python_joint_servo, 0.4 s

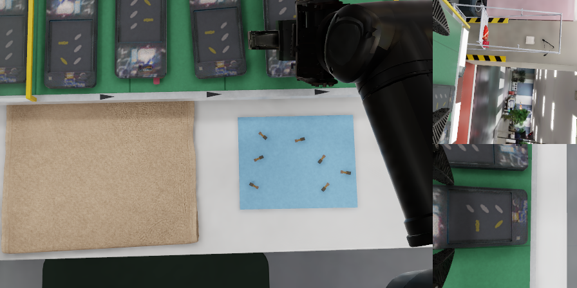R joints -71 -38 69 -56 -99 60 -29, 605 -309 63, 34 1 -94, 2 -100 -1, 86. L joints 21 19 8 -112 25 -2 5, 497 362 165, 100 9 -4, 9 -99 8, 95. Camera 341 -201 840, 12 2 -99, -2 -100 -3
right.servo_j([-1.240, -0.669, 1.198, -0.971, -1.721, 1.053, -0.498])
right.gripper.move(0.086)
left.servo_j([0.373, 0.338, 0.132, -1.949, 0.428, -0.043, 0.093])
left.gripper.move(0.095)

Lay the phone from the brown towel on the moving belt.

right.servo_j([-1.254, -0.635, 1.223, -0.895, -1.676, 1.041, -0.436])
right.gripper.move(0.070)
